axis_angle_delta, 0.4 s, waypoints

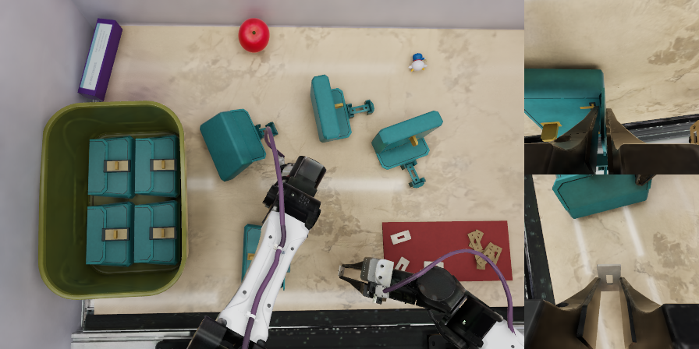R 185 -10 83, 19 86 -47, 96 -27 -11, 22. L 268 116 63, -9 -9 -99, -6 -99 9, 3. Camera 307 199 870, 12 -4 -99, -1 -100 4

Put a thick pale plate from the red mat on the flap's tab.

right position: 1.6 5.3 3.7; rotation: 0.86 -0.40 0.32 20.4; gripper: 0.0
left position: 0.0 0.0 0.0; gripper: 0.0
